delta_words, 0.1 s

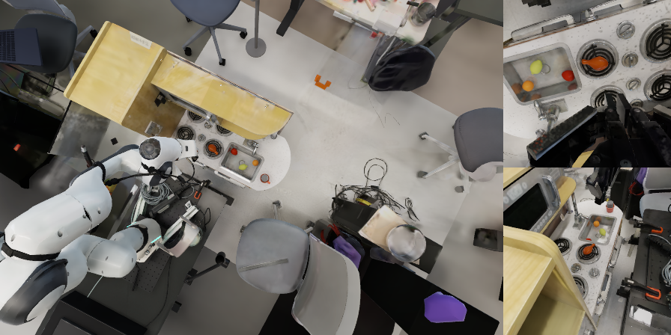R -284 953 158, 8 99 14, -75 -3 66, 10. Camera 1275, 0 100 8, 100 0 0

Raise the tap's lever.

R right 32 down 33 away 4 ccw 2 tipright 2 open 1
